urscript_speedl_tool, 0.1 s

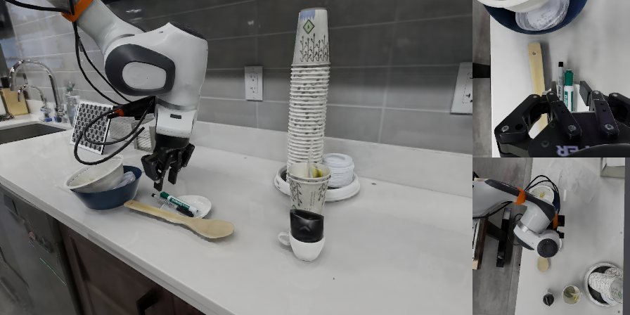R -181 272 611, -29 94 19, 57 0 82, 40. Camera 348, -1 34 94, 100 4 0

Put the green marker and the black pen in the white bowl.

speedl(in_tool([-0.038, 0.009, 0.045, 0.00, 0.00, 0.00]), a=5)
rq_move(141)
